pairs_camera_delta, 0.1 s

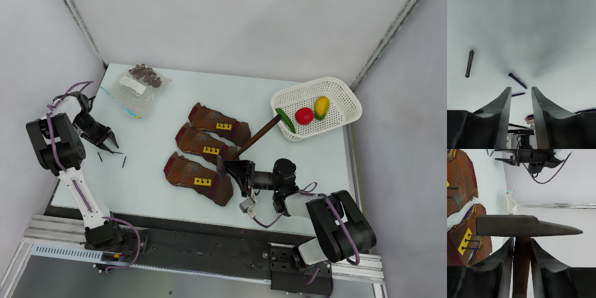R 13 59 860, -99 -9 11, -5 -48 -87, 20. L -441 -5 1039, 15 54 83, 54 -75 39, 25. Camera 955, 2 -46 -89

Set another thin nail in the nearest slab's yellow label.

R: grip=-20 | L: position x=+3 y=+14 z=+13 rotation rx=-2.7 ry=+0.7 rz=-0.4 grip=+1
